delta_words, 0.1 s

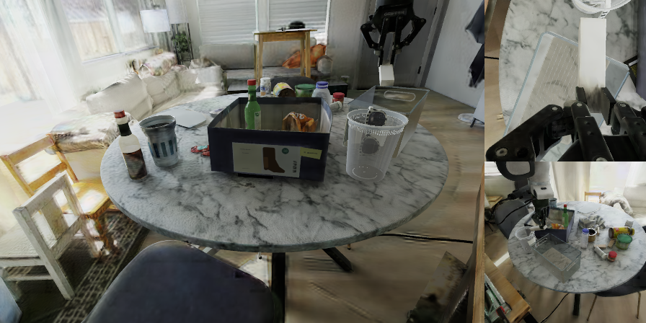R 344 107 653, 1 99 -12, -94 5 33, 21. Camera 339, -3 49 87, 100 6 0

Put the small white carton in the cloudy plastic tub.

R left 38 up 13 near 83 tipaway 23 ccw 1 tipright 5 close 21
